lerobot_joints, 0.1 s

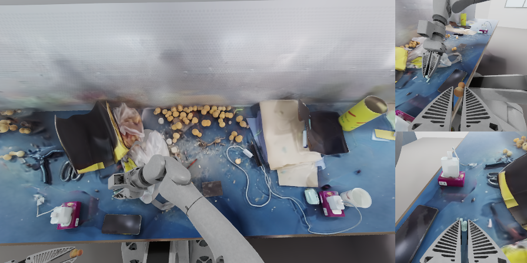R joints -21 -16 -80 -56 29 -12 59, 272 160 23, -12 70 -71, 99 17 0, 13. L joints 145 58 -46 -122 -38 11 -59, 78 236 121, 33 -75 -57, -91 -40 0, 21. Base. Camera 174 -167 786, 43 -2 -90, -4 -100 0
{"right_j1.pos": -21.4, "right_j2.pos": -15.9, "right_j3.pos": -79.9, "right_j4.pos": -56.4, "right_j5.pos": 28.7, "right_j6.pos": -11.9, "right_j7.pos": 58.6, "right_grip.pos": 11, "left_j1.pos": 145.4, "left_j2.pos": 58.4, "left_j3.pos": -46.0, "left_j4.pos": -122.2, "left_j5.pos": -37.5, "left_j6.pos": 11.1, "left_j7.pos": -59.4, "left_grip.pos": 18, "forward.pos": 0.0, "left.pos": 0.0, "turn_left.pos": 0.0}

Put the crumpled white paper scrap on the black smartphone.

{"right_j1.pos": -21.2, "right_j2.pos": -20.0, "right_j3.pos": -79.6, "right_j4.pos": -64.5, "right_j5.pos": 29.5, "right_j6.pos": -15.7, "right_j7.pos": 57.4, "right_grip.pos": 7, "left_j1.pos": 145.4, "left_j2.pos": 58.4, "left_j3.pos": -46.0, "left_j4.pos": -122.2, "left_j5.pos": -37.5, "left_j6.pos": 11.1, "left_j7.pos": -59.4, "left_grip.pos": 17, "forward.pos": -0.1, "left.pos": -0.2, "turn_left.pos": 0.0}
